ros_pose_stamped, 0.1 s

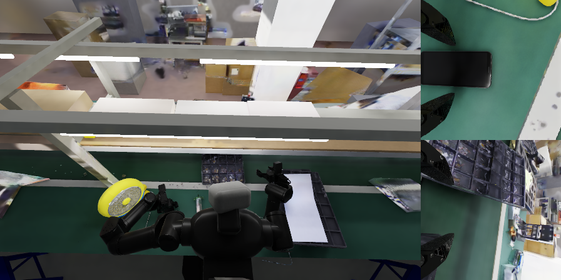R 483 -332 226, 78 22 -59, 27 -96 -1, 92. L 221 375 6, 0 0 -100, 34 -94 0, 92. Camera -111 77 1307, 62 -1 -78, 1 -100 2
right_pose: {position: {x: 0.4831, y: -0.3319, z: 0.2263}, orientation: {x: -0.883, y: -0.118, z: -0.450, w: 0.064}}
right_gripper: {position: 0.0924}
left_pose: {position: {x: 0.2206, y: 0.3747, z: 0.0064}, orientation: {x: -0.985, y: -0.173, z: 0.000, w: 0.001}}
left_gripper: {position: 0.0924}

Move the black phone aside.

left_pose: {position: {x: 0.2199, y: 0.3741, z: 0.0064}, orientation: {x: -0.986, y: -0.170, z: 0.000, w: 0.000}}
left_gripper: {position: 0.0521}
